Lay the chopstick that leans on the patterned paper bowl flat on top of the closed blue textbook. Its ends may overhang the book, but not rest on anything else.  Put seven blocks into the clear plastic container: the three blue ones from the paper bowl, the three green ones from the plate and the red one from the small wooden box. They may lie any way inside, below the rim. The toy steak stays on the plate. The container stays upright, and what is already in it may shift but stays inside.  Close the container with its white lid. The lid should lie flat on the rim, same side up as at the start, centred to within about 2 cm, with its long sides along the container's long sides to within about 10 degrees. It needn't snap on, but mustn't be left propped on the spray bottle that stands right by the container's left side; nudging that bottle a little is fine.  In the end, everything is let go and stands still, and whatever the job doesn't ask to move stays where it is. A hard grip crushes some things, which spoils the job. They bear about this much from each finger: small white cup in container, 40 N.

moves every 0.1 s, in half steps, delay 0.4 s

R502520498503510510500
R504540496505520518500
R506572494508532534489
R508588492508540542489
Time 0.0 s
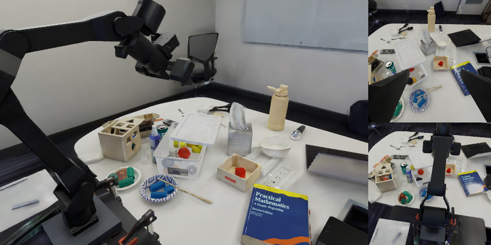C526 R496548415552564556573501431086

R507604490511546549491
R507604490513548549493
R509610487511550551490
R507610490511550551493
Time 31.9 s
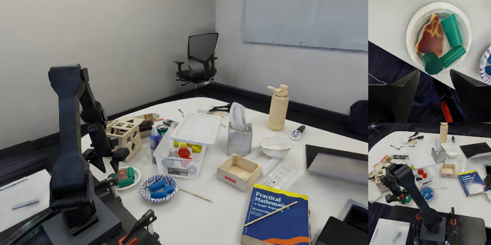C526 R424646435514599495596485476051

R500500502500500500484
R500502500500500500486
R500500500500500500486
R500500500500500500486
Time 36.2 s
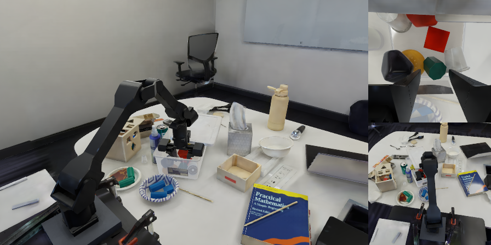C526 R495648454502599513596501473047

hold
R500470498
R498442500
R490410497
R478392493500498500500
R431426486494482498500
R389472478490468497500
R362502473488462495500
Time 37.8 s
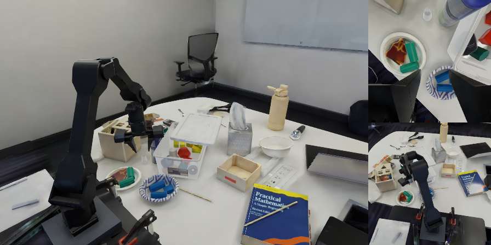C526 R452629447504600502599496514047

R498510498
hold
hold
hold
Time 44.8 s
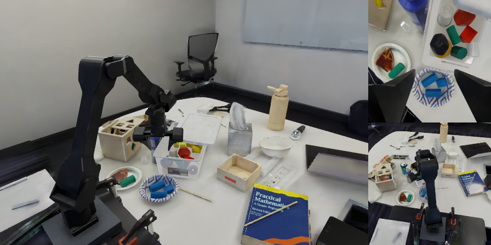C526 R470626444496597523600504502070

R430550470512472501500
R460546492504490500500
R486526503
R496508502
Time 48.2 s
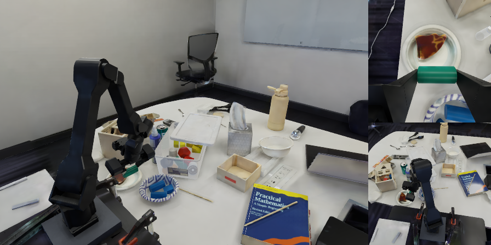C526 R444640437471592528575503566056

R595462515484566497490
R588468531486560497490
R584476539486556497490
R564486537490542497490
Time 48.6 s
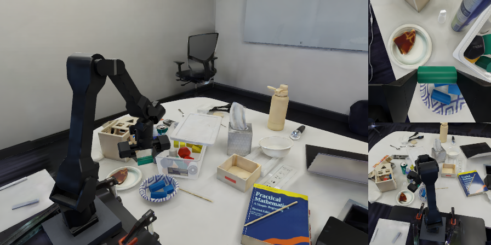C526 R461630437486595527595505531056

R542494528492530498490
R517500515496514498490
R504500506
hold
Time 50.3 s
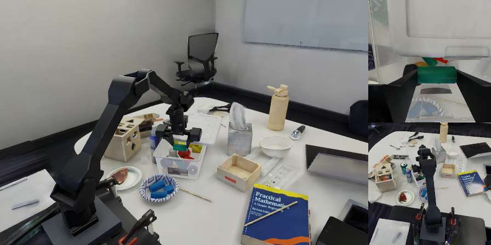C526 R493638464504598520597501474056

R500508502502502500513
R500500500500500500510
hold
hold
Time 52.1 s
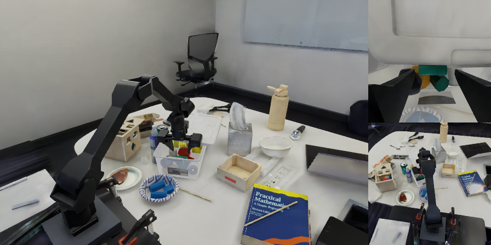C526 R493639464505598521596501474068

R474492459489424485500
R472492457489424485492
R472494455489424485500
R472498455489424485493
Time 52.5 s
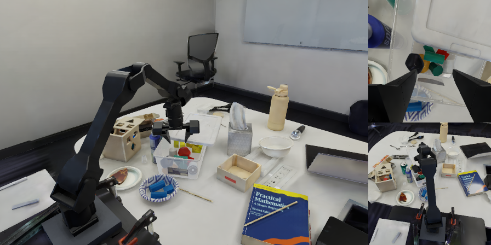C526 R490627459504598519600496503059

R472502455489424485500
R472506455489426485500
R472508457489424485500
R472514455489424485500
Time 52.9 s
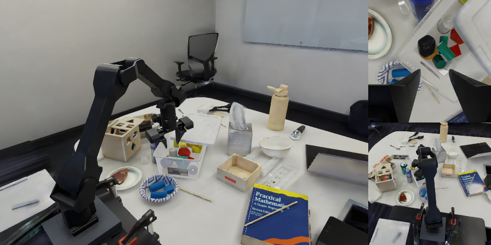C526 R484625451503599514583490554047

R472516455489424485500
R472520457489426485500
R470524458489424485500
R474524461491424484500
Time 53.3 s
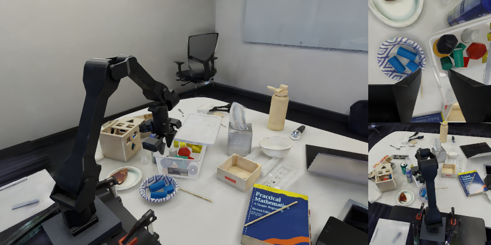C526 R477626441505599510536489593044

R476522465491424484500
R482522471491428484500
R482522473489432487500
R487534477494460492500
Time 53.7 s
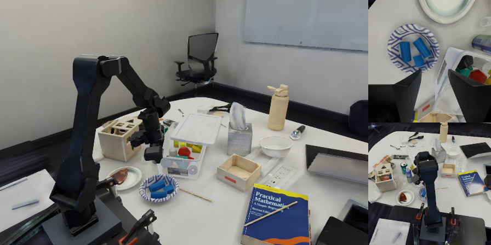C526 R471630432509599508483494598044

R491544482498488496500
R495530490
R500510496
hold
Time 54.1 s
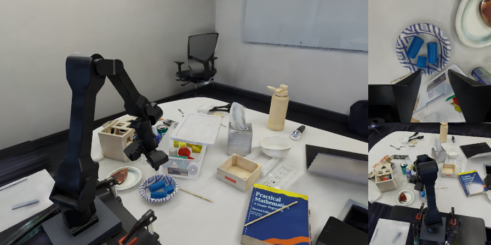C526 R468634427513599508445501584044

hold
hold
hold
R504528506
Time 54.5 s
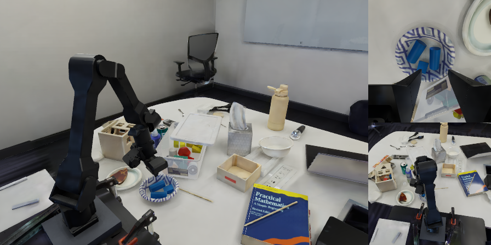C526 R467639426514599507443502582044

R505556514
R509574516
R509576516502502500500
R509564510
R506550508
R504526504500500500469
R502510502500500500469
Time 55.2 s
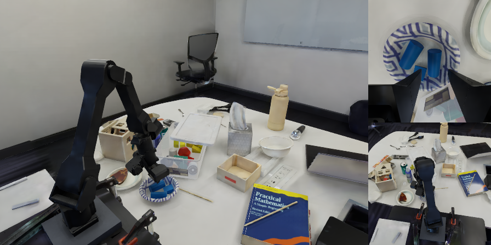C526 R469652428514599507444502583044

R498502500500500500483
R500500500500500500490
R500500500500498500490
R498502500500498502490
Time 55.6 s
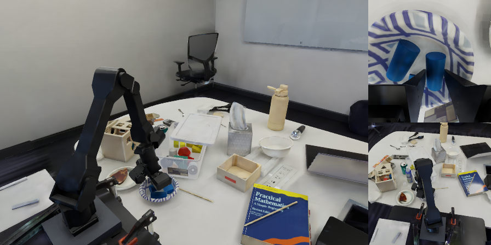C526 R470658429514599508444501583028

hold
hold
hold
hold
R496474498
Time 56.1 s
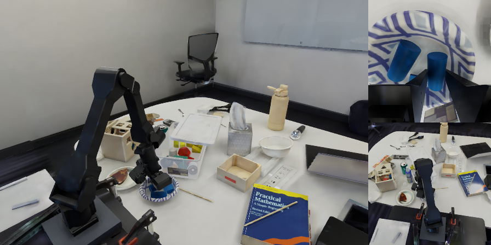C526 R470658429514599508444501583025

R496446498
R502414502500504500490
R508396504500506500490
R510424505506534508490
R508460506511560513490
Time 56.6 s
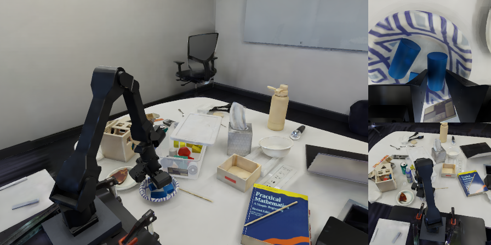C526 R470655429514599508444501583024

R508480506511574517490
R508478506511572517490
R510478507511572517490
R512480507511574517490
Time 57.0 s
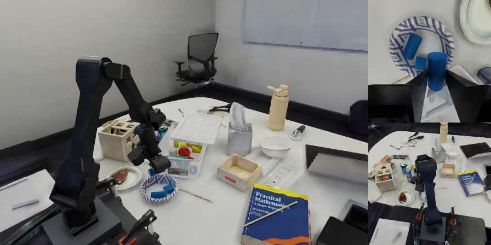C526 R471639430512599508457498590024

R513480509511574517490
R513480509511574517490
R515478511513572517490
R517480511513572517490
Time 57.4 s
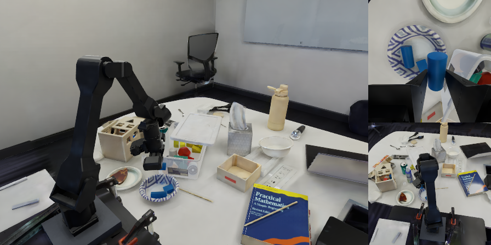C526 R473635431507599510508490599024

R517482513513572517490
R517480513511574517490
R515480511511574517490
R515480511513572517490
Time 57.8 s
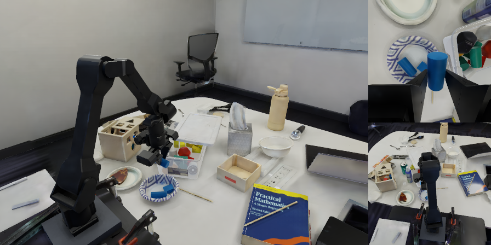C526 R475632433503599515557486581024

R515482511511572517490
R517480511511572517490
R515482509511566515490
R512486507509556514490
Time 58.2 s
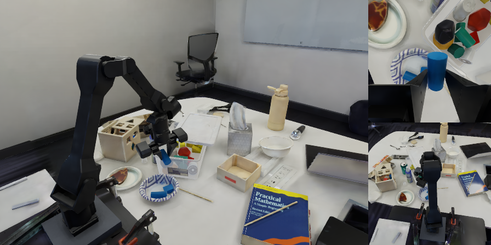C526 R479628436502598521591490541024

R508490506507538510490
R506492504504526506490
R504496502502512502490
hold
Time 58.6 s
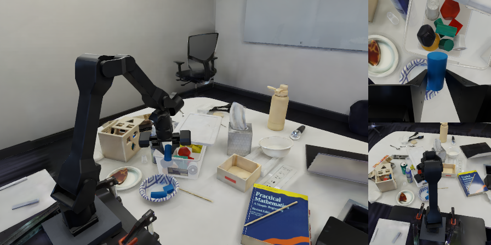C526 R482625438504597526600498494024

hold
hold
hold
hold
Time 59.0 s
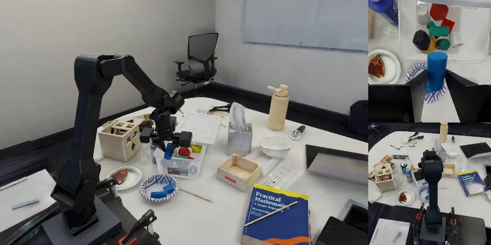C526 R482624438505596527598502478024

hold
R523498515490500503490
R548492529482502503490
R577506544474504505490
R589524553468504508490
R568554542476502505490
R539574526486502503490
R517576511
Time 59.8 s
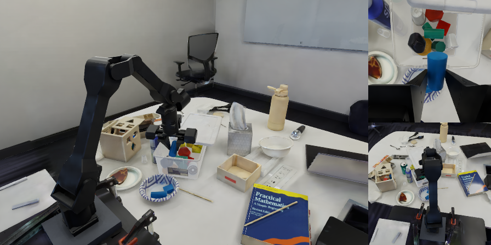C526 R489624443503598519597502477024

R508560504
R500532502500500500514
R500512498500500500514
R502500500500500500510
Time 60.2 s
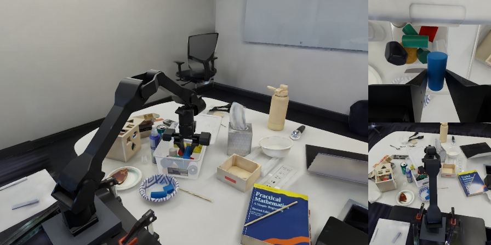C526 R500636449500600505597501475024

hold
hold
hold
hold
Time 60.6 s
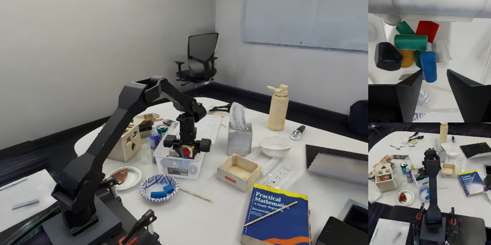C526 R501641449500600505597501475038

hold
R500472500
R500450500
R489432491500512498500
R477430477500524498500
R460456458502548496500
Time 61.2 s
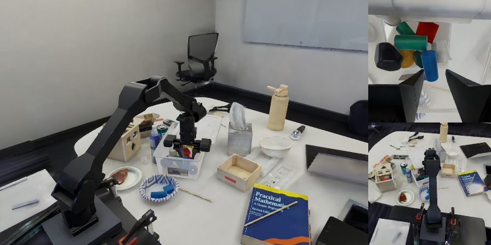C526 R501641450500600505597501475036

R447484449502564496500
R441502441502574494506
R441504441502572494506
R439510441502572494500
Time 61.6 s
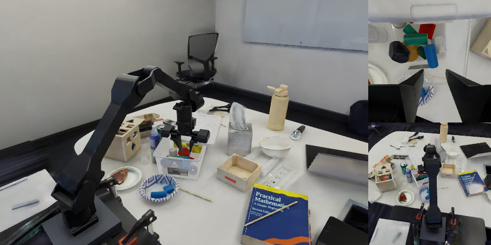C526 R498628446502600504593500464036

R441514439502572494500
R441520439500572494500
R443524441502572494500
R453526452502568494500
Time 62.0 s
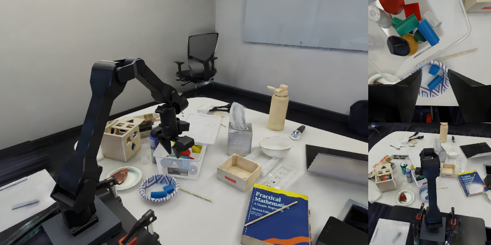C526 R486628435509600501566495425043

R462526460502562494500
R477532473502534496500
R487540479500512500500
R493526490
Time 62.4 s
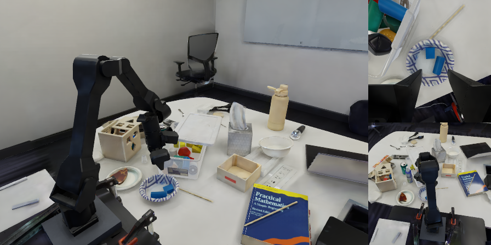C526 R474631423514599494521491403043

R498508496
hold
hold
R500518500501498488500
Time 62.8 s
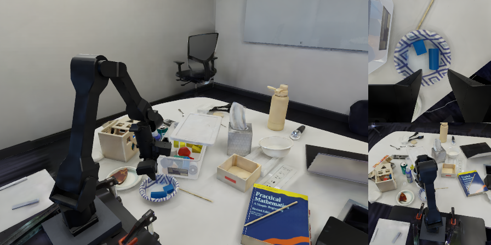C526 R470637417516598491500491400043

R500538502501498476500
R506560498501498474500
R510568497501498478500
R516560497501500488500
R516548499
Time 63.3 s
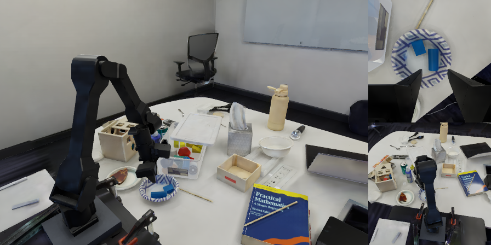C526 R470640417521597492500491400043

R516538501
R514534501
R508520500500500500471
R500508500500500500471
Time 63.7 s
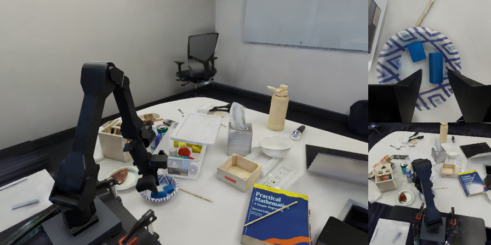C526 R472653416533594492500492400043

R500500502500500500486
R500500502500500500490
R500500500500500500490
R500500500500500500490
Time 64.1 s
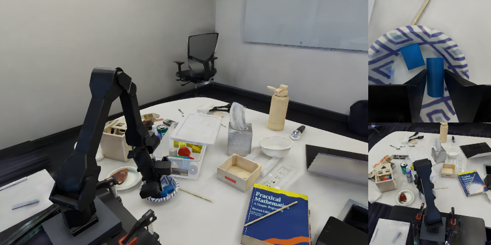C526 R474658416533594492500492400027

hold
R496474502
R492450500
R492416508
R497398514500496500490
R507414526502466502490
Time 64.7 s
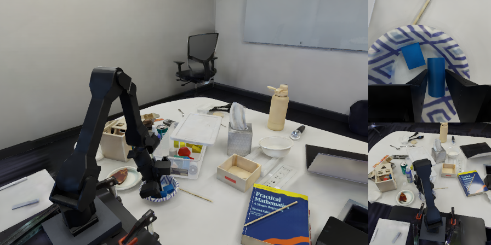C526 R474657416533594492500492400025

R514440527500438504490
R522456535500424504490
R524460537500426506490
R528462539500426504490
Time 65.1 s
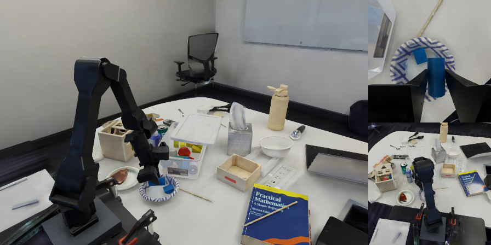C526 R473641418533594493504492400025

R530464540500426504490
R530468540500424504490
R530470540498424504490
R528480539498430504490
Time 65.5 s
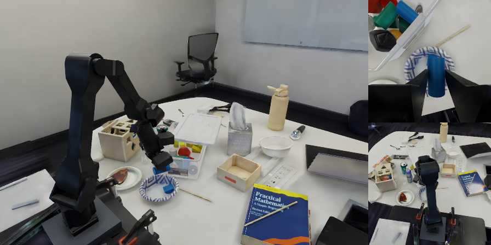C526 R478632425527596509551494414025

R528484539500436504490
R520490529500452504490
R513494519500464502490
R506500508500482502490
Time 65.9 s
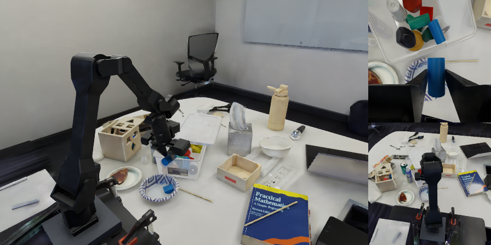C526 R484627433514597520587498451025

hold
hold
hold
hold
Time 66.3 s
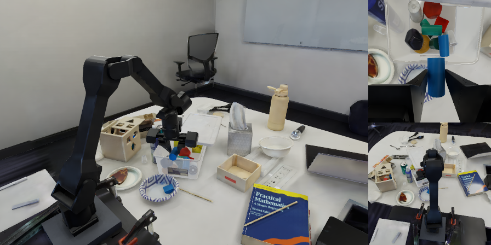C526 R488625439503597524598501482025

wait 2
R493498522504502500490
R487496547508506500490
R478508571510508497490
R477520583512510497490
R483550559508506498490
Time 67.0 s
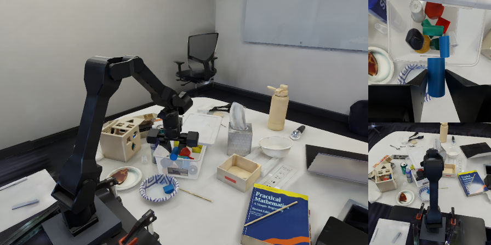C526 R488625440503597524598502481025

R494570530
R498568506
R498552502
R500526502502502500514
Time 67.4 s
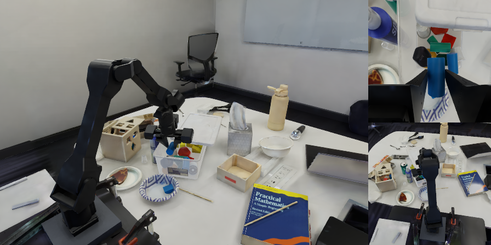C526 R484628452506595530597501476025

R500510500500502500514
R500502500500500500510
hold
hold
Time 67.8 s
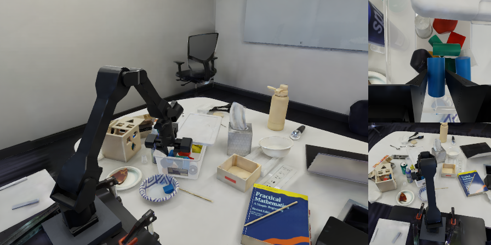C526 R483640454506595531597501476026

hold
hold
hold
hold
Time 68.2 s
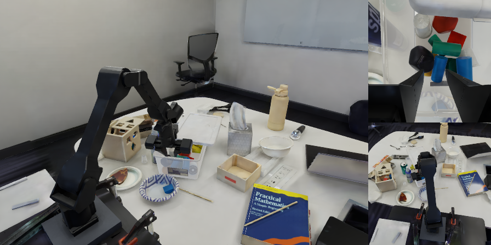C526 R483641455507595531597501475037

R498478498
R500452500
R499438478502490500505
R498434456504480500505
R496464418504466500511
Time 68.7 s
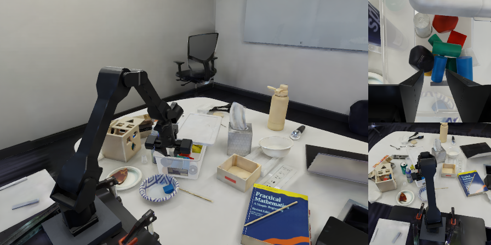C526 R483640454507595531597501475037

R492492394506456500508
R494516384506452500505
R494526388506454500500
R493536404506456500500
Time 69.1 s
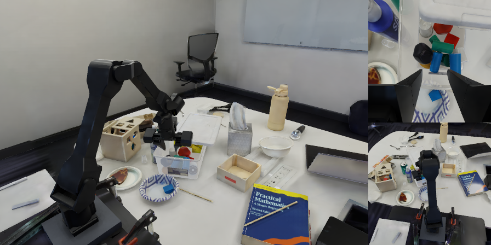C526 R483629448504594533599502484044

R491540416506456500500
R494540454504474500500
R493540484502492500500
R494522502
